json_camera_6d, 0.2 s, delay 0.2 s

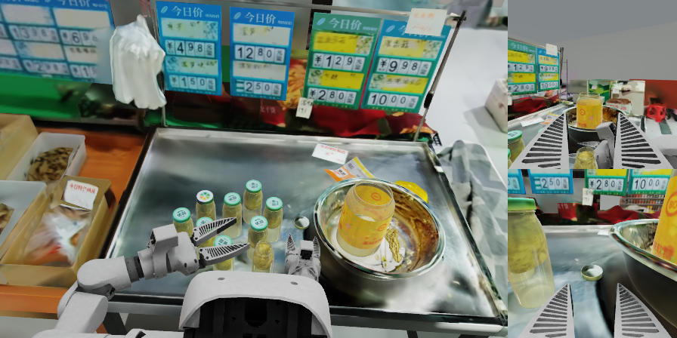R 156 227 1261, 11 -37 92, 99 10 -7, 69. L -40 161 971, 91 -26 32, 41 62 -67, 75. Camera 1055, 3 -73 -68
{"right": {"position": [0.156, 0.227, 1.261], "rotation": [0.068, -0.921, -0.383, 0.992, 0.103, -0.073], "gripper": 0.069}, "left": {"position": [-0.040, 0.161, 0.971], "rotation": [0.029, -0.738, -0.674, 0.408, 0.625, -0.666], "gripper": 0.075}}

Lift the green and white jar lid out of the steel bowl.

{"right": {"position": [0.156, 0.222, 1.266], "rotation": [0.077, -0.918, -0.389, 0.991, 0.114, -0.073], "gripper": 0.070}, "left": {"position": [-0.041, 0.161, 0.972], "rotation": [0.032, -0.736, -0.676, 0.409, 0.627, -0.663], "gripper": 0.074}}
